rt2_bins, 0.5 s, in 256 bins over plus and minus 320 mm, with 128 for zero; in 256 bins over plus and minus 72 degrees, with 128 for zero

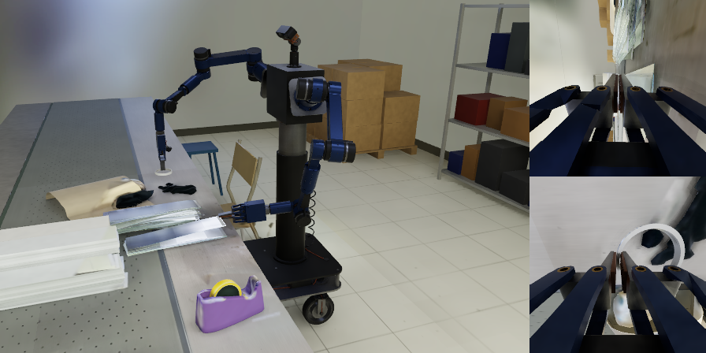R 583 -261 82, 1 0 -100, 0 100 0, 5. L 412 375 58, 98 -17 -9, -9 0 -100, 1. Base. Head 0 47. Camera 784 2102 874, -29 -89 -34, -95 31 0

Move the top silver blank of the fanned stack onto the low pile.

0 128 128 128 128 128 128 255 131 128 129 134 160 129 80 128 128 128 128 128
